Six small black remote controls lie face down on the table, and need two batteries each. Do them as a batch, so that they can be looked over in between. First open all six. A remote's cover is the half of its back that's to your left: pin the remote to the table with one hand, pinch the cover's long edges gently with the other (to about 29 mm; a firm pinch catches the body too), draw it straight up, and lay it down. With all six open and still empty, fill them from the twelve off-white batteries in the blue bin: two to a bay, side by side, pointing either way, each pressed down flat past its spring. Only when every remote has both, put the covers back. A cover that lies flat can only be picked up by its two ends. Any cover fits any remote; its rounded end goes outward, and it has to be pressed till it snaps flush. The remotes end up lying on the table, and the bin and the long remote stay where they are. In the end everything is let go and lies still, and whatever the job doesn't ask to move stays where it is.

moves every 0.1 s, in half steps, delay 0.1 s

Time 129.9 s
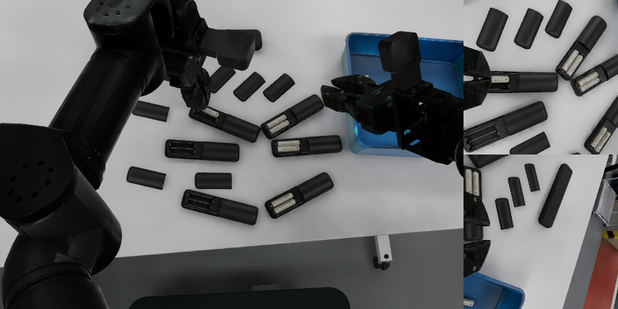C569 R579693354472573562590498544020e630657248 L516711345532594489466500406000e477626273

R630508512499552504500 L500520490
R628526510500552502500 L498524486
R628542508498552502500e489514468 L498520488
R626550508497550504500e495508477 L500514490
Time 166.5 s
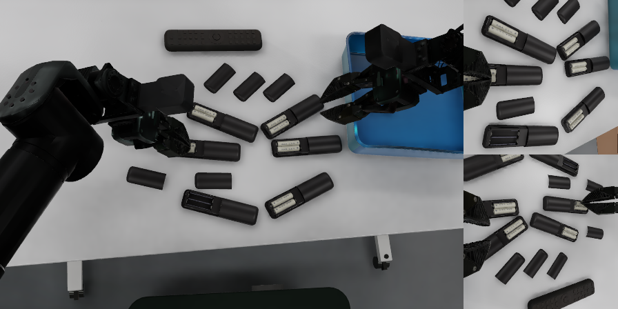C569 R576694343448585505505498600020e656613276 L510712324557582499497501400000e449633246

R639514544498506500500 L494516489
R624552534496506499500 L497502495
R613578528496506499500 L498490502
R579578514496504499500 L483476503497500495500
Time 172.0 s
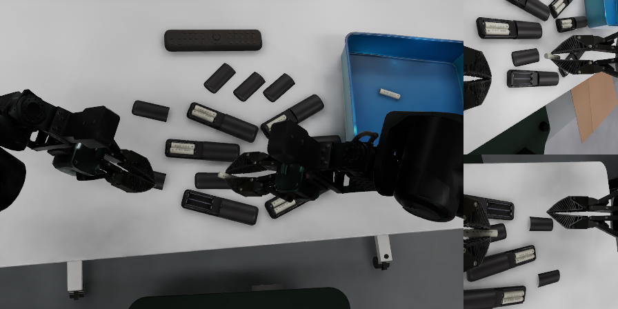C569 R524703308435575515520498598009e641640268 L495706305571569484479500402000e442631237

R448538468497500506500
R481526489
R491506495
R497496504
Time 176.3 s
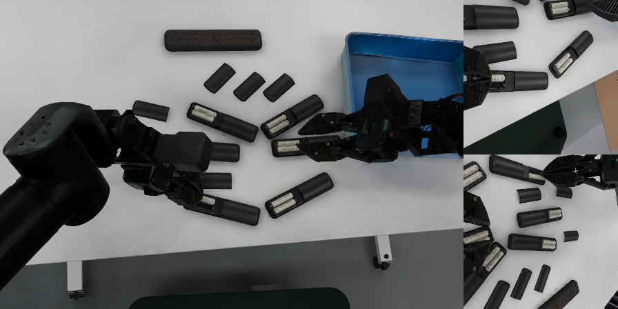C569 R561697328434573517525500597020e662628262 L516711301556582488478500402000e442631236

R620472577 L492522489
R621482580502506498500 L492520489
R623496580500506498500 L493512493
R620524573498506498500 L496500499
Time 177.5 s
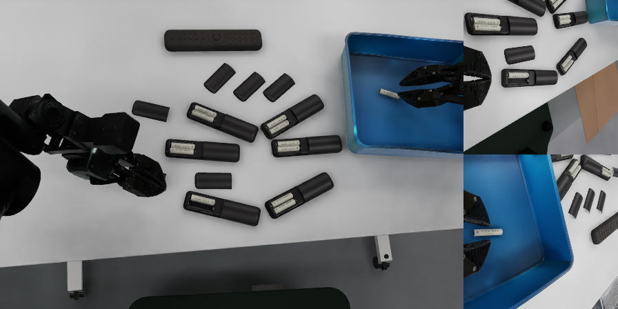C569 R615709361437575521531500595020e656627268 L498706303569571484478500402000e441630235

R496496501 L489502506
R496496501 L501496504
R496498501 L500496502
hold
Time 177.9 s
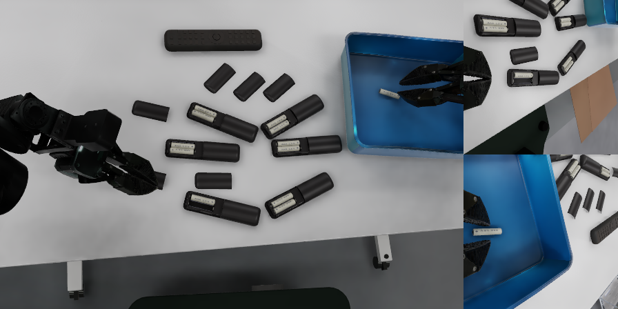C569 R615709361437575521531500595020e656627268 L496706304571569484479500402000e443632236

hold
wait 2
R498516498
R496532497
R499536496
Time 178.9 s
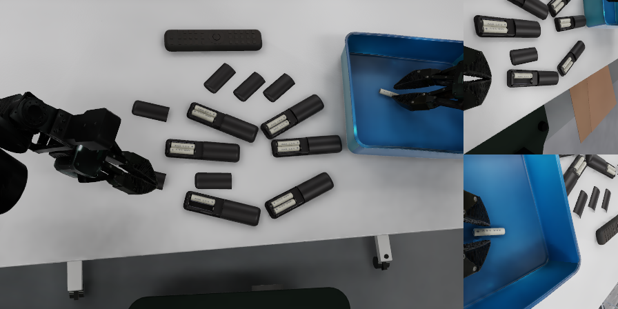C569 R615714361437574521531500595020e652629270 L496706304571568484479500402000e443632236

R501506496500500500486
R502506498498502500489
R502504498
R502504498
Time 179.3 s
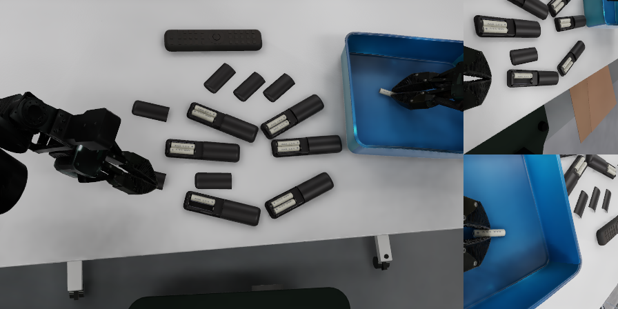C569 R614715361436574521531500595010e652629270 L496706304571568484479500402000e443632236

R502504498
R502504498500500498504
R502504498
R502502498
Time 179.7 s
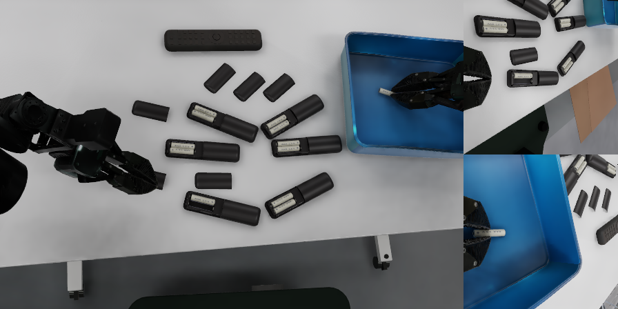C569 R614715361437574521531500595010e652629270 L496706304571568484479500402000e443632236

R502502498500500500490
R502502498
R502502498500500500504
hold
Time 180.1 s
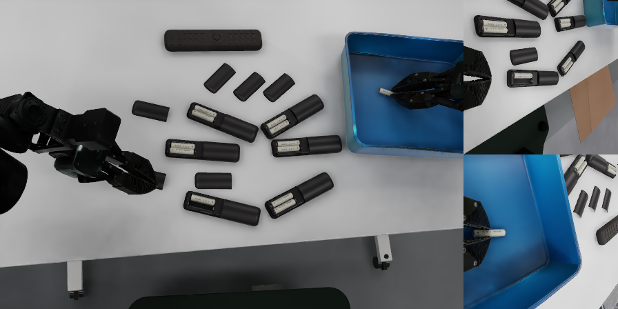C569 R614715361437574521531499595009e652629270 L496706304571568484479500402000e443632236

hold
hold
R502474498
R500446498
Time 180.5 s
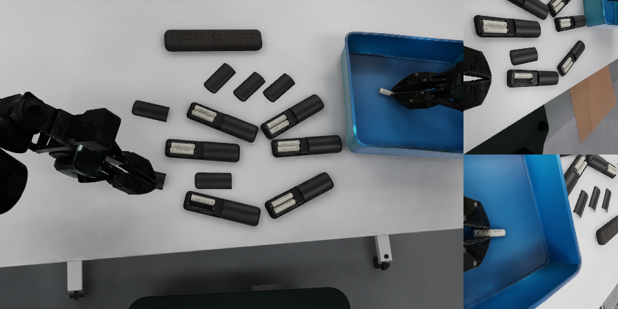C569 R615714360437575520531500595009e654627269 L496706304571568484479500402000e443632236

R491398503
R479364505
R436390480504496499500
R396436451503494496500
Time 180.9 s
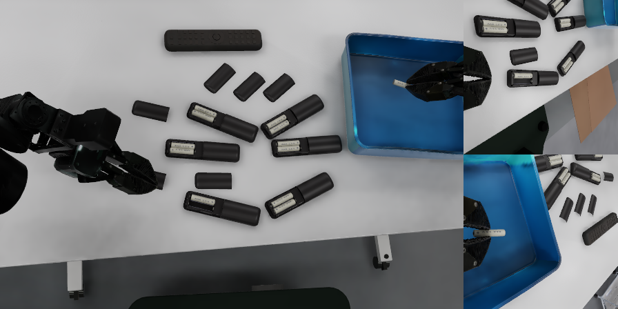C569 R614698358438576521533501594009e663622265 L496706304571568484479500402000e443632236

R366472424501490496500
R373486421501494496500
R371490421501494496500e493522495
R373490421501492496500e479530503
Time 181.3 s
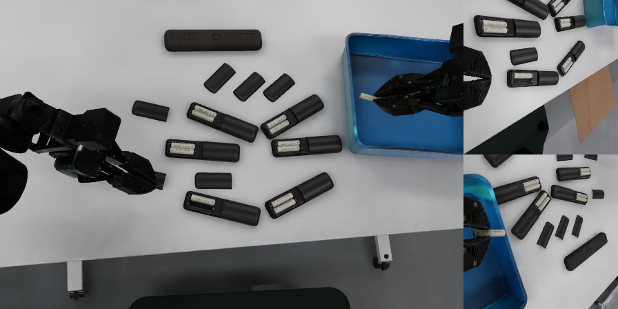C569 R590695343443580519531500595009e666621262 L496706304571568484479500402000e443632236

R366494422500492498500
R368502423498494498500
R368506423498494498500
R369508421500492498500
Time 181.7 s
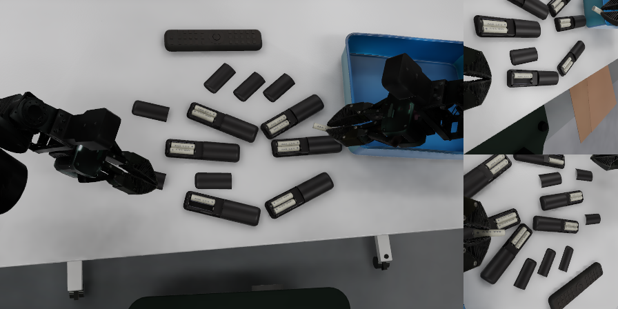C569 R569696330446582517529499596009e660628263 L496706304571568484479500402000e443632236

R369508421500492498500
R369510419498494498500
R369508421498494498500
R369508421498494498500
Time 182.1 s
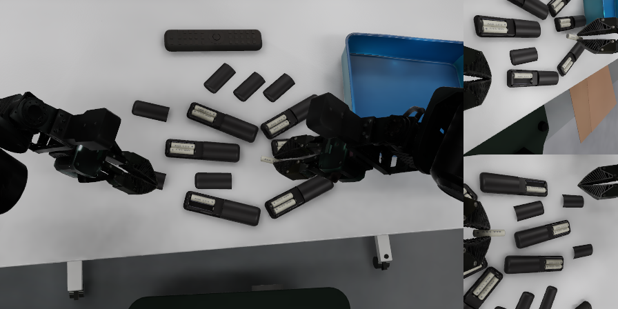C569 R542701313450585515526498596009e641639267 L496706304571568484479500402000e443632236

R376512424498494498500
R384516425496494497500
R419526449
R444530469500498500500
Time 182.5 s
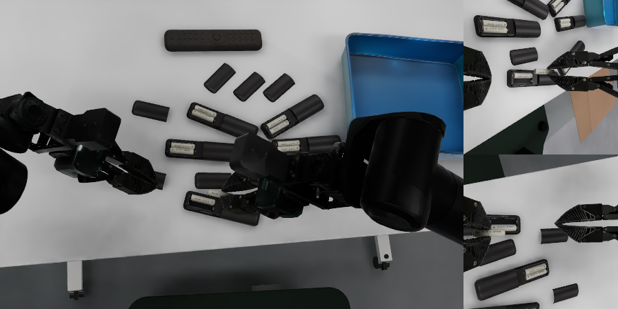C569 R523705300452587512524499597009e624647267 L496706304571568484479500402000e443632236

R479520491
R485500494e496490512
R491490505e504488515
R496490510
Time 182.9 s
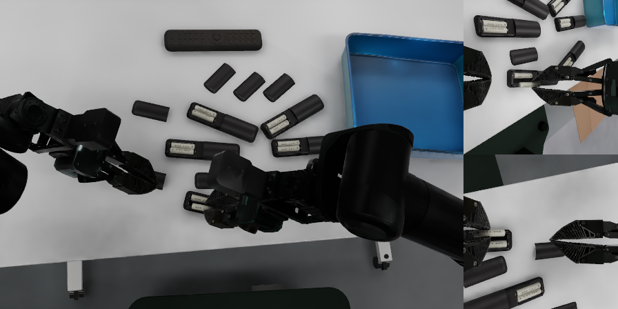C569 R519710297453587512523499597009e620648266 L496706304571568484479500402000e443632236

R495490507
R495490505
R494492501
R496494501
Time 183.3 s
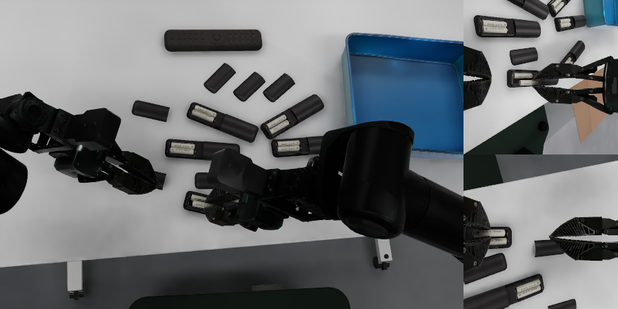C569 R519709298453587512523499597009e620648267 L496706304571568484479500402000e443632236

R496496501
hold
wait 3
R499510504
R499520506
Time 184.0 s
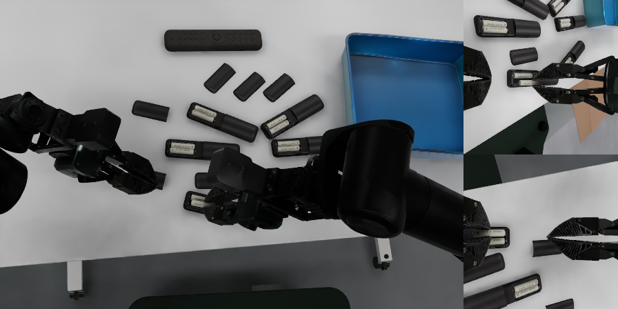C569 R518709298452587513523499597009e620647267 L496706304571568484479500402000e443632236

R504524503
R508518501e510486514
R502512500e505484517
R499508508
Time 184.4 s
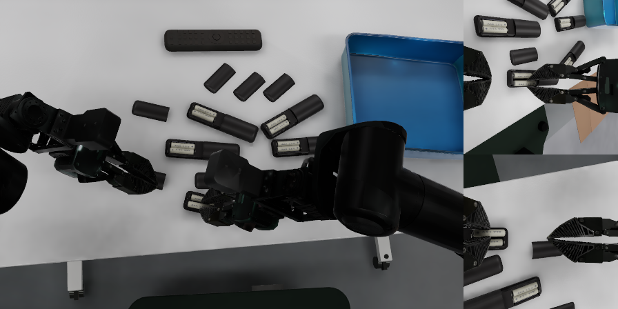C569 R518711298451586512523499597009e620646268 L496706304571568484479500402000e443632236

R495506503
R492504501
R494504501498498500514
R496502501498498500512e500484516
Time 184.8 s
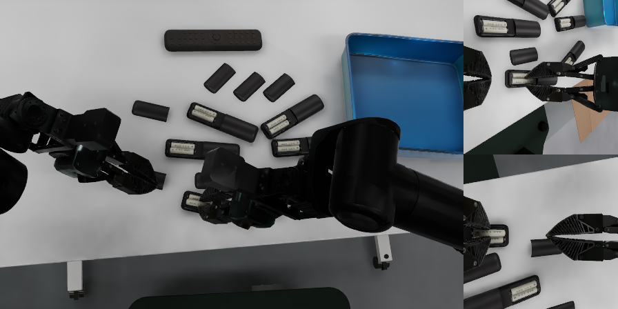C569 R517712299452587512523499597010e620645269 L496706304571568484479500402000e443632236

R498500502500500500509e502486514
R505502505
R508506501
R506504501
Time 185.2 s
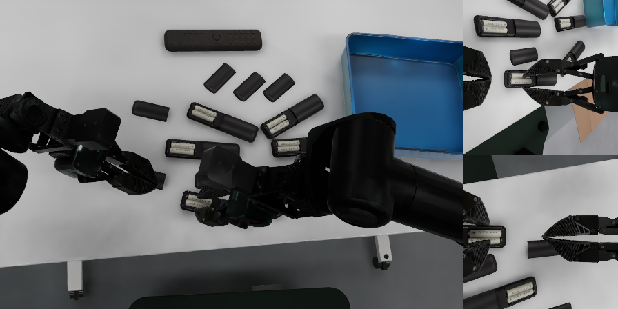C569 R515712299451587512523499597020e620643271 L496706304571568484479500402000e443632236

R504504501
R504504501
hold
hold
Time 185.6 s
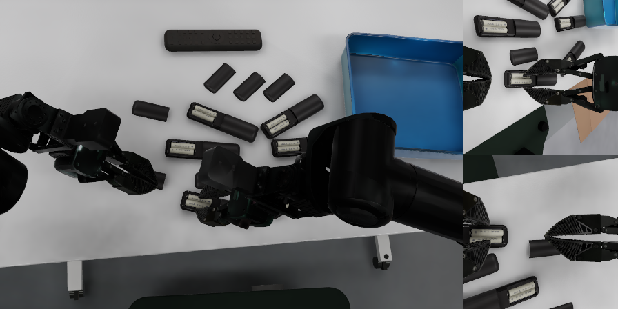C569 R516712299452587512523499597020e620643271 L496706304571568484479500402000e443632236

hold
hold
R502478514502502500500
R503458531502506502500
R503464585505516509540 L525502494501500506500
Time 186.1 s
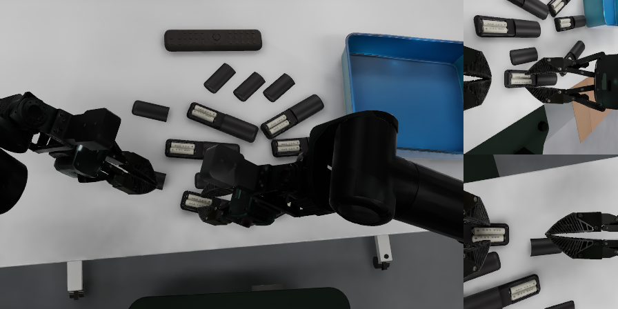C569 R517710301452587512524499597020e620643272 L496706304571568484479500402000e442632235

R508486629506524513540 L549504485504500515500
R521504649508528513540 L584506471505502519500
R521506649508528513537 L599508461505502523500
R520508645506528513526 L586510465503502519500
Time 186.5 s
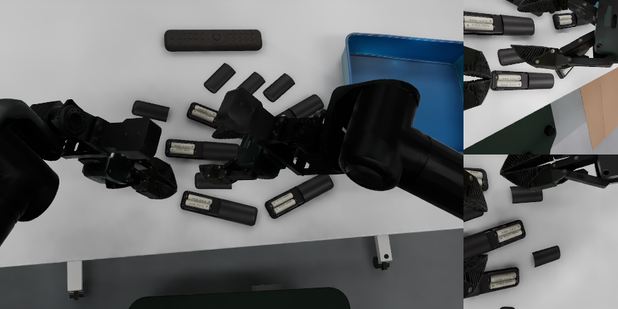C569 R519708329446580526541498591067e620640274 L509707301561578488481500402000e440630233

R518506646506530513516 L563514475504502515500
R513504640506528513506 L530518489503502509500
R514506634504526511500 L517514493
R511518599503520509500 L500518500
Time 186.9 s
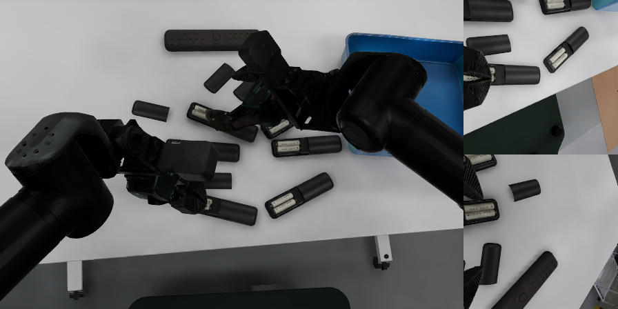C569 R522709358446574540558498581083e615638276 L517710298556582488480500402000e441631233

R506526564503516509500 L498520498
R502522525501508504500 L497522491
R499510504 L494524489
R494500497 L494522489
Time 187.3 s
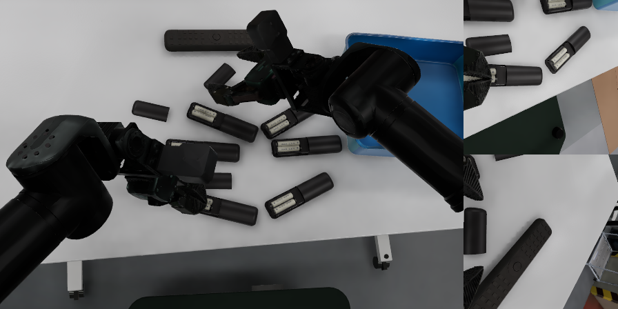C569 R524712366447571545564499577083e610637277 L517712298556582489479501402000e442632233

R492500497e503492507 L495512491
R494500497e503492507 L498500498
R504500503 L502490502
L487476506497500495500
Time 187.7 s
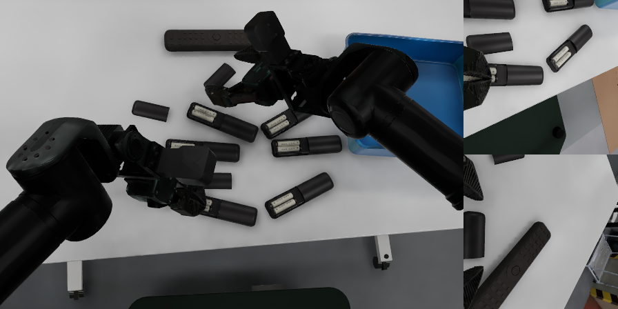C569 R523712366446571545563499577083e610636278 L517712297556582489480500402000e441632233

L472464512498500486500
L421476526497498481500
L384490530494498477500
L390500531495494483500
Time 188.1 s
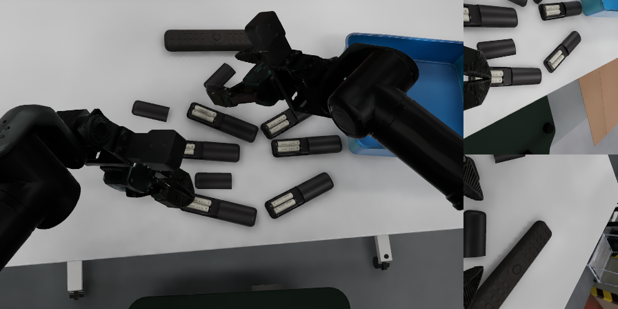C569 R523713366446571545564499577083e610636278 L505706300567573485477500403000e440630233

L419502528496494487500
Re505490509 L465498515499498492500e517518511
Re505490507 L489502508e510514502
R504500503
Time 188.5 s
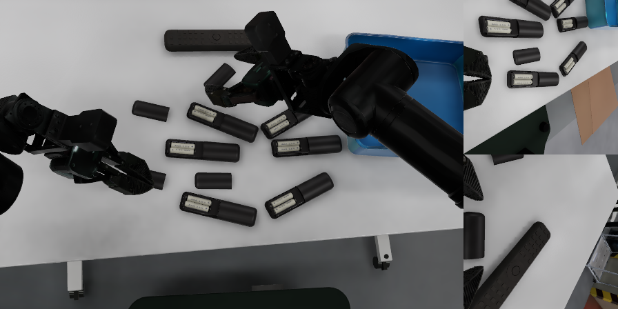C569 R522712366446571545564499577083e610635278 L494705304571569486480500402000e442632235

L503504496
R497502495
R497502495
hold
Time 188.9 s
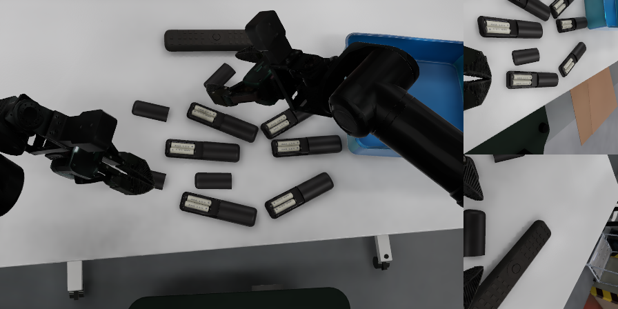C569 R523712366446571545564499577083e611635279 L495706304571569486480500402000e442632234

hold
hold
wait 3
R504514503 L508500503498488502540
R504530503 L515502506498474502540
